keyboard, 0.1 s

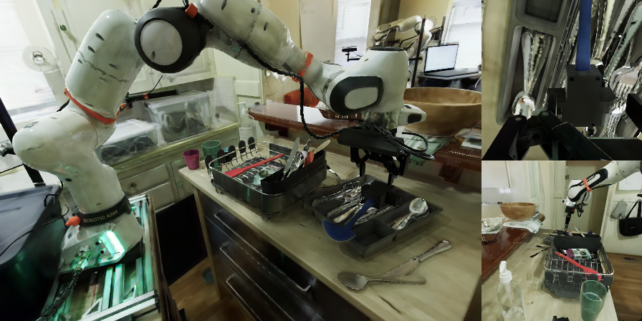R 349 374 584, 11 99 8, -64 1 77, 69. Camera 515, -4 43 90, 99 10 0

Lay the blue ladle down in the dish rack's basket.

-
